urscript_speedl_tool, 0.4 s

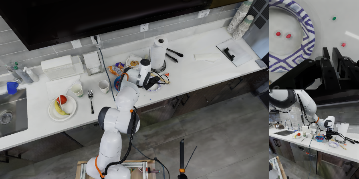R 74 1282 703, 1 100 1, -76 1 -65, 13. Camera 1360, 0 88 47, 100 0 0

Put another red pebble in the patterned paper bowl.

speedl(in_tool([-0.003, 0.054, 0.046, -0.01, 0.00, 0.21]), a=5)
rq_move(208)
